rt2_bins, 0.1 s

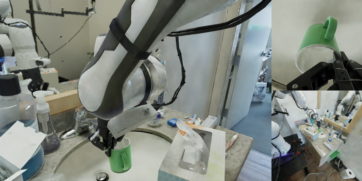R 621 162 27, 12 -5 -99, 0 100 -5, 7. Camera 242 426 386, 68 -65 -33, -68 -73 4

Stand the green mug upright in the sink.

0 129 128 120 128 128 128 255
